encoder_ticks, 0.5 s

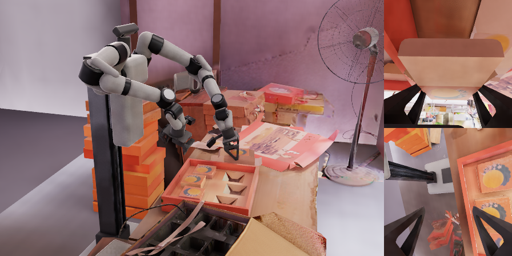R joints -58 78 -67 -123 25 35 -66, 309 -197 163, -26 37 -89, 94 -12 -32, 89. L joints -62 18 -78 -77 -51 -12 -60, 518 12 76, 35 8 -93, -23 97 0, 80. Camera 906 -1661 824, -32 88 -34, 94 34 0
1387,2932,1281,649,2330,2446,1299,89,1342,2256,1160,1177,1463,1915,1368,80

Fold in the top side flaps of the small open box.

1392,2937,1291,667,2353,2430,1275,89,1303,2287,1170,1134,1502,1906,1347,77
